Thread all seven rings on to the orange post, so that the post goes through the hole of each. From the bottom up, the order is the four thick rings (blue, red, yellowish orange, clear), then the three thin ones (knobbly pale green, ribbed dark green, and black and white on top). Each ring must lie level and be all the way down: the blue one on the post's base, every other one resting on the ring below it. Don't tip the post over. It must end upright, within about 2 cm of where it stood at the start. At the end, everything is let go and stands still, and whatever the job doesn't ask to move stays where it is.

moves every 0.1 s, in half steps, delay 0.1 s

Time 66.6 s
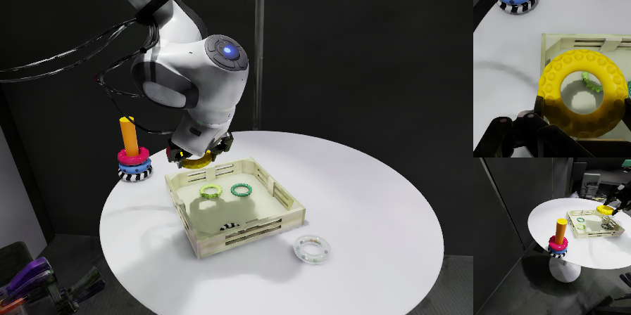C527 R472587416475582551591502542079e410460334

R436466536495494496490
R433466537495494496490
R433466539496492494490
R426464546496492494490
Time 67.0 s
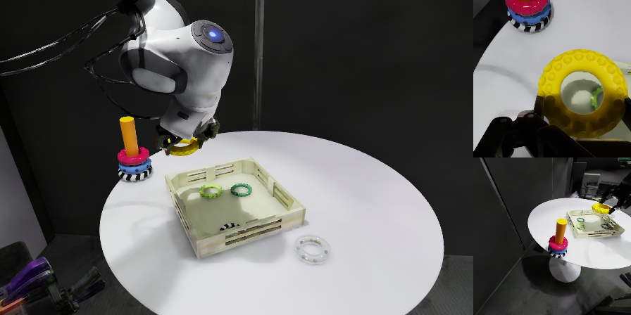C527 R464583424472582550588502547079e406459334

R438470537496494494490
R436472540496494494490
R435474544496492494490
R430472553496492494490
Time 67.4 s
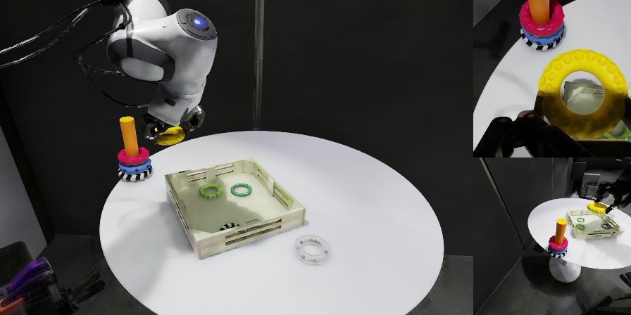C527 R454579431469582549585502552079e403458334

R443476547496494494490
R444478551496494494490
R442480555497494495490
R436482561497492495490
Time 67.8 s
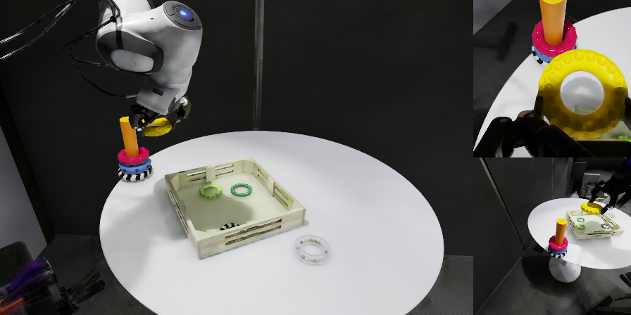C527 R445576439466582547582502557079e401457335

R447486552497494495490
R444492556496494494490
R442498561496494494490
R441502567496492494490
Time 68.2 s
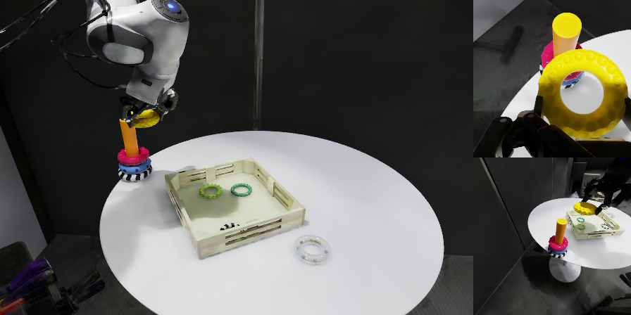C527 R435574446463581545579502561079e399458337

R449504561497494495490
R456508557498496493490
R463510549498496493490
R468510546497498495490
